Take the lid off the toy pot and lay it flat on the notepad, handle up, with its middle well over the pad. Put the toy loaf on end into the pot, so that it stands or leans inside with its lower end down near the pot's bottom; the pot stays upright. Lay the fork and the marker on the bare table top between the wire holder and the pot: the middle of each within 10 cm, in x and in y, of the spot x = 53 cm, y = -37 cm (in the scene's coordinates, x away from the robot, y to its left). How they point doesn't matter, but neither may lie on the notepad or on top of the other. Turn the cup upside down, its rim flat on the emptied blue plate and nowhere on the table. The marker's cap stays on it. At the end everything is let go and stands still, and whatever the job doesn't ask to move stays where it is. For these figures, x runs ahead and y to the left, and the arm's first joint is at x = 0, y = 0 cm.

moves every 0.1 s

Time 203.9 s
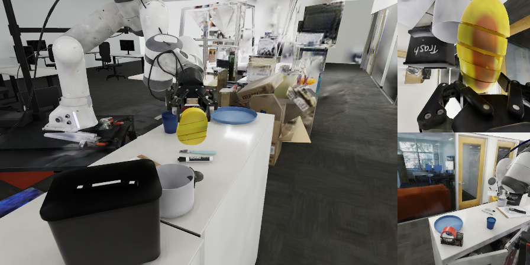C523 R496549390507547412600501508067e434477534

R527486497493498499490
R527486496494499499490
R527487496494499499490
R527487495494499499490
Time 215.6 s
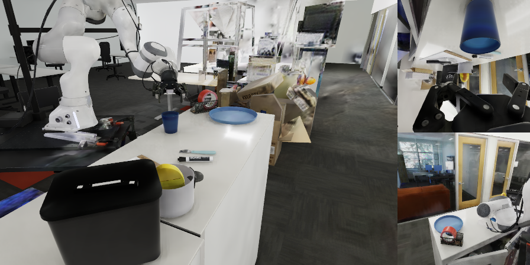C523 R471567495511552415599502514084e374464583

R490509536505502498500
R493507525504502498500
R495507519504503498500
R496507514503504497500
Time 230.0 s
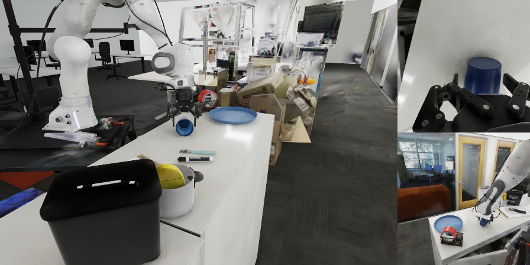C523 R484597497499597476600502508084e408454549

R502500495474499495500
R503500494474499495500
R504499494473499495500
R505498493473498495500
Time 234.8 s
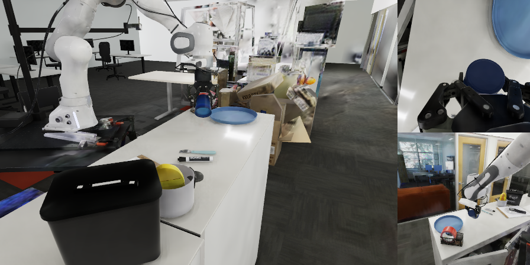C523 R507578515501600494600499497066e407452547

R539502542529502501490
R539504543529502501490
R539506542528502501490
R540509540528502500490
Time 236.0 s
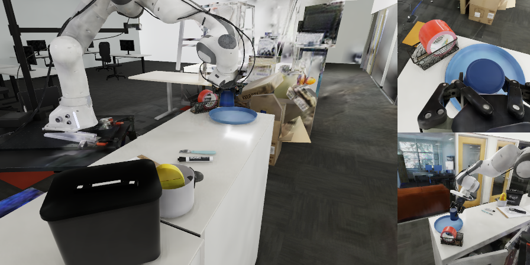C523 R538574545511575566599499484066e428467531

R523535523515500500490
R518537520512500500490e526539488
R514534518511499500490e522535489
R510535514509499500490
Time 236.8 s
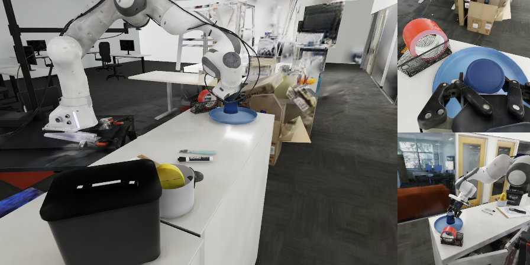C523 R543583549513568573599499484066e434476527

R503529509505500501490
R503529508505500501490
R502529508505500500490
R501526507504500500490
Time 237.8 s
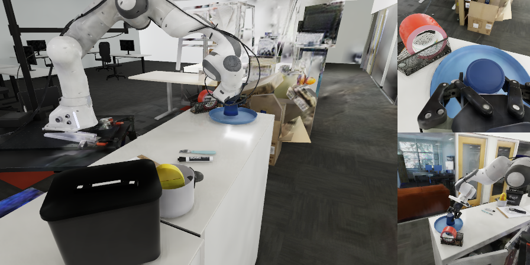C523 R543585549512567573599499484066e436478527

R500521507504500501519
R500519506504500501519
R501515504503500501518
R501508502502500500510
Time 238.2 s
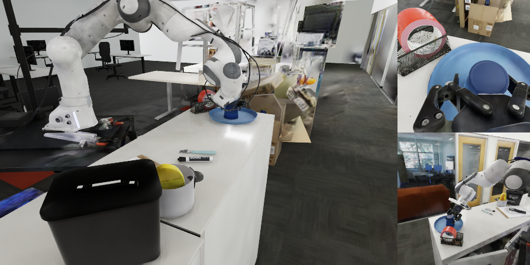C523 R543591550512565575599500484084e437481527

R501502501
R500497501
R499496501
R499496501
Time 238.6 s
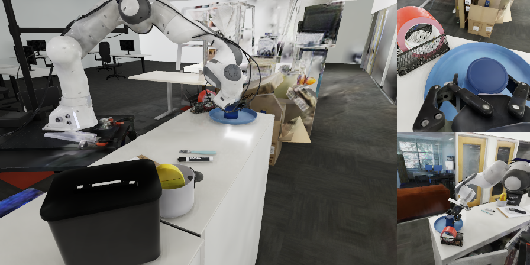C523 R544591551512564576599500484084e438483526

R498497500
R497498500
R497498500
R497498500
R497498500
R497498500
R497498500
R497499500
R497500500
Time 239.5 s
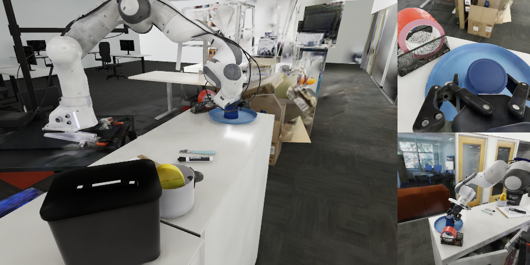C523 R543590551513564576599500484084e437482526

R498501500
hold
hold
hold
hold
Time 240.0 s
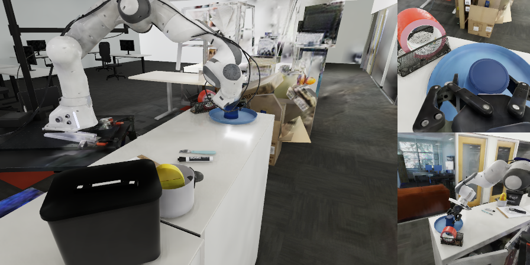C523 R543590551512564576599500484084e437482526

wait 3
R500495494
R500490489
R499482481
R497476474
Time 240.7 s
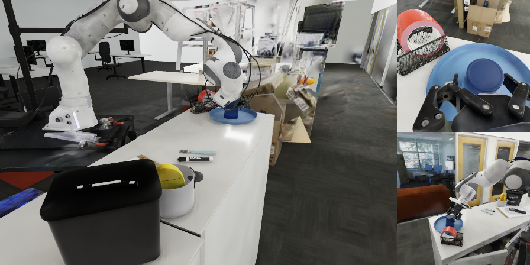C523 R544588548514565575599499483084e437480526

R494469472
R492466471
R492463475
R492461479
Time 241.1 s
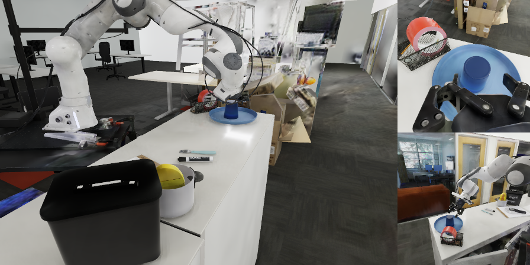C523 R543578541514564575599497484084e434476523

R492463484
R492464488500500503500
R493470490500500504500
R493474491500500504500
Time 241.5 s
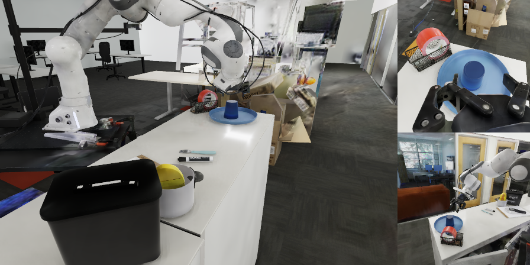C523 R543568537514564575599497484084e431471522

R494484493500500504500
R495492495500500503500
R495498497500500503500
R496500497500500503500
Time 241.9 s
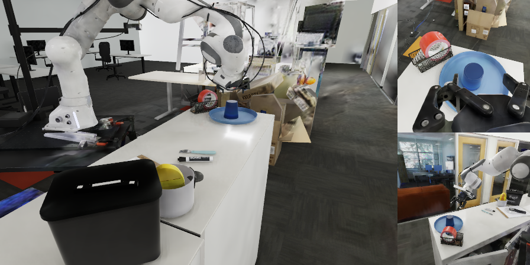C523 R542565536514564575599497484084e430469522

R496500497500500503500
R497500498500500503500
R498499498
R499499498
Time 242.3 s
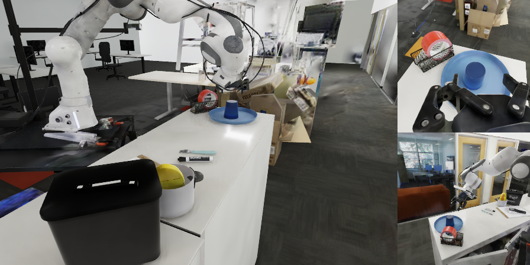C523 R541565536513565575599499484084e430469521

R500498499
R501498499
hold
hold
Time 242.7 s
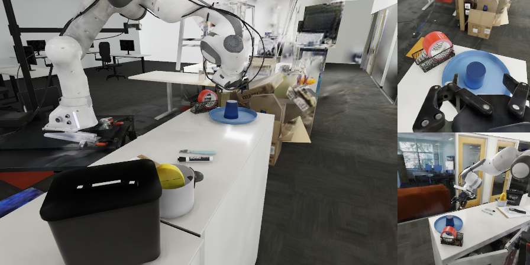C523 R541565536512565575599500484084e430469521

R502500501
R502501501
R502501501
R501502500
R501502500
R501502500
R501502500
R501502500
R501502500
R501502500
R501502500
R501502500
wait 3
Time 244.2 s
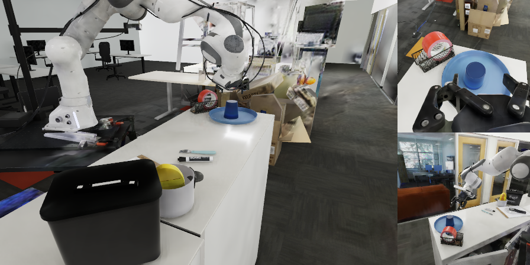C523 R541565536512565575599500484084e430469521

hold
hold
hold
hold
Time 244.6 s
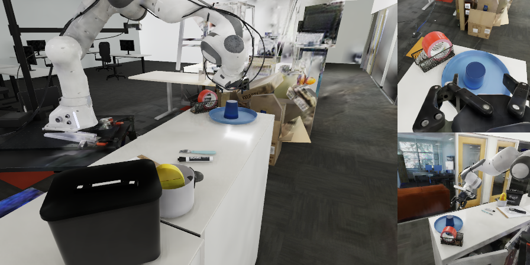C523 R541565536512565575599500484084e430469521

done
